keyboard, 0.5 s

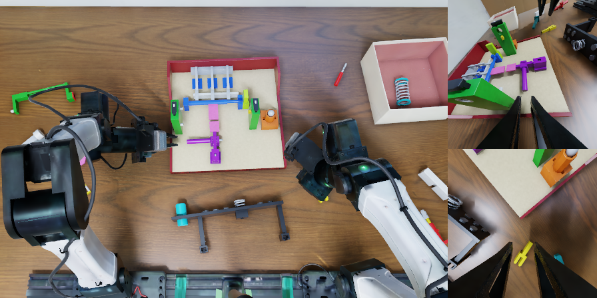R 190 815 226, -22 93 30, 61 -11 79, 34. L -118 833 305, 88 45 16, 4 26 -97, 16. Camera 900, 0 95 32, 100 0 0

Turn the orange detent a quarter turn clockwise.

R> a4 r23 w57 k2 q24 j23 x1
